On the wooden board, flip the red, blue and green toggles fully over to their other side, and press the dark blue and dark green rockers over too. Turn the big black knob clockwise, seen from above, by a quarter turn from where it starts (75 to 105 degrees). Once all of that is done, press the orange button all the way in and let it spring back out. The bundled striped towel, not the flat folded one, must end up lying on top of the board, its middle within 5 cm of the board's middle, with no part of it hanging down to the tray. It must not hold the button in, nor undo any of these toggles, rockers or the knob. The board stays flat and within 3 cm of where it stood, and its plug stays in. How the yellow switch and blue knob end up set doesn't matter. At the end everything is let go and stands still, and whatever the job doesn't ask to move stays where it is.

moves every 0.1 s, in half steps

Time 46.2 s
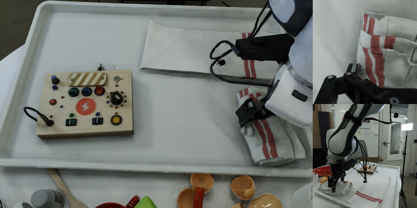C562 R560629308500600499598501518087e542490398

R500496506
R500496506
R500496506
R500496506
R500496503
R500496503
R500496503
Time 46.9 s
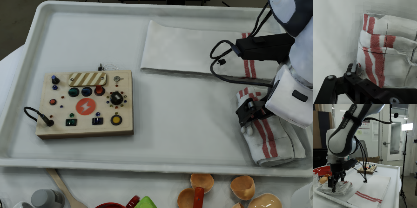C562 R560629308500600500598500518087e542490398

R500496503500498500460
R500496503500498500460
R500496503500498500460
R500496503500498500460
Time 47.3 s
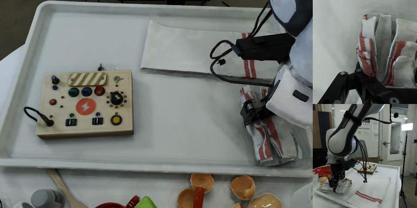C562 R560629308500600500598500519062e542490398

R498496504500500500460
R498498504500500500460
R498498504500500500460
R498498504500500500460
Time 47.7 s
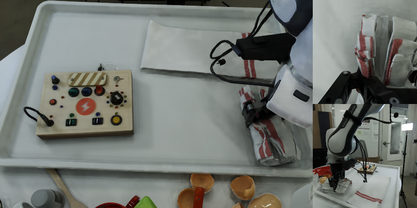C562 R560629308500600500598500519059e542490398

R498498504
hold
hold
hold
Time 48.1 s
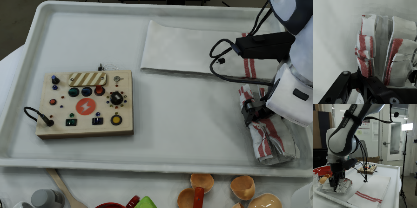C562 R560629309500600500598500519059e542489398

R500486500
R500470497
R500436497
R500406500
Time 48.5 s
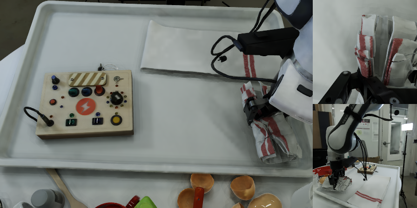C562 R560624308500600499598500519059e542486399

R498378504
R497360508
R495396510
R492438512
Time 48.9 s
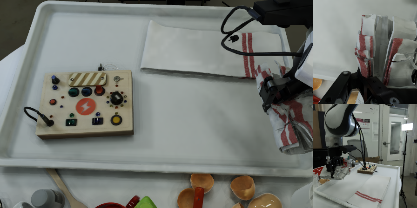C562 R562606307502600499598498519059e540474403

R489480512
R488506508501500507490
R489512502500500506490
R489508496
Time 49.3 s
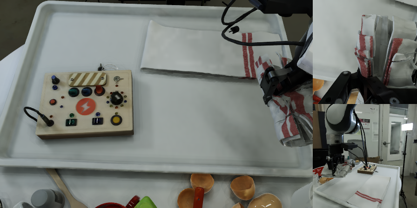C562 R561604310502600501598498519059e540472405

R492506491
R497504490
R498504491
R501504492
